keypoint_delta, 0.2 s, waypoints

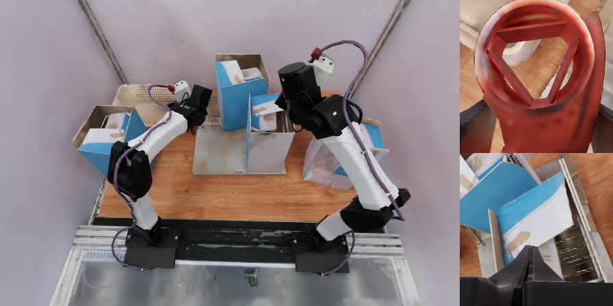R 156 524 506, 11 41 90, 90 35 -27, 0. L -184 757 627, -40 56 72, 85 -7 53, 72. Camera 952, -2 86 51, 100 2 0

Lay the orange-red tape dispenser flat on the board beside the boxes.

R500500500500500500500500499 L536527461504510480566504540
